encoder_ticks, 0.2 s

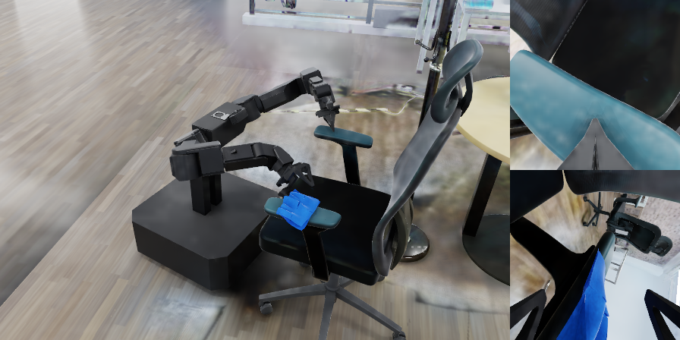R joints -124 48 111 -94 -38 25 63, 688 -297 247, 87 -28 -40, 43 7 90, 99. L joints 114 -56 -88 107 96 2 -69, 568 191 229, 55 -35 -76, -73 -64 -23, 0. Torso joints 300. Base. Camera 1243 -1448 1208, -45 69 -56, 84 55 0
642,2590,3306,974,1615,2328,2763,99,3349,1416,1044,3270,3136,2069,1265,0,300,0,0,2048

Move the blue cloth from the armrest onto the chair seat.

647,2583,3306,987,1619,2328,2763,100,3330,1411,1026,3289,3138,2066,1256,0,300,0,0,2048
